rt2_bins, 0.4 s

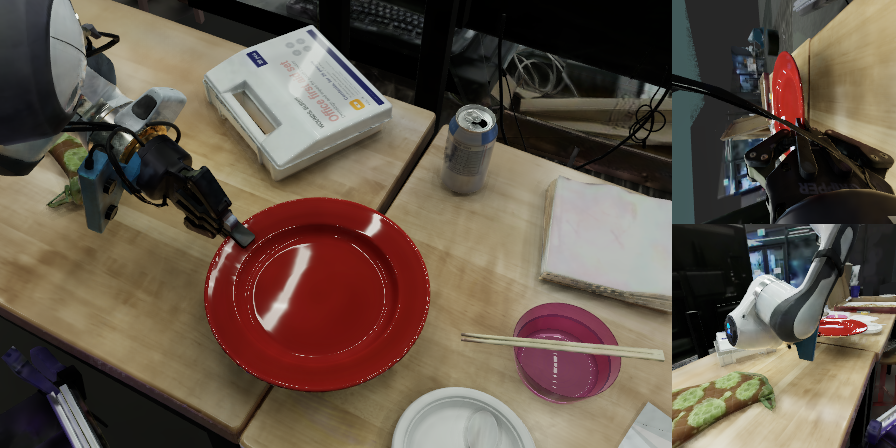R 359 199 80, 23 -92 -30, -7 30 -95, 6. Camera 142 -252 719, 39 48 -78, 78 -63 0

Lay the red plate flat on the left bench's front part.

0 123 133 128 127 128 134 255
